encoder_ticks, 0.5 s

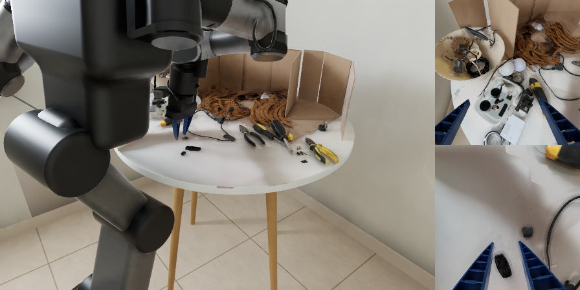R joints -77 -30 88 -105 112 -66 90, 246 34 40, -4 15 -99, 99 13 -2, 37. L joints 23 28 28 -142 -121 -65 -76, 332 312 193, 77 -23 -59, -26 -97 3, 101. Camera -418 -636 525, 69 54 -49, 62 -79 0
1170,1711,3051,857,3326,1297,3072,37,2307,2369,2369,437,675,1306,1182,101

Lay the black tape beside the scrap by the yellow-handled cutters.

1217,1714,2985,950,3301,1325,2881,37,2307,2369,2369,437,675,1306,1182,101
